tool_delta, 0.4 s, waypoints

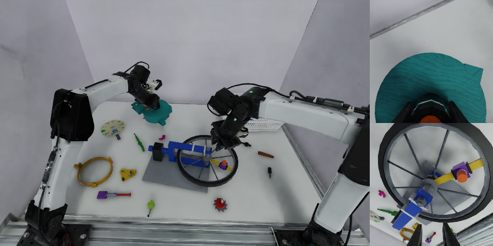R 129 493 437, -22 96 19, 39 27 -88, 25. L -139 521 724, 33 81 48, 85 -3 -53, 35. Camera 666, 2 66 75, 100 -2 0

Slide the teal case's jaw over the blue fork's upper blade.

R467480486527483488499 L542541436492521485465
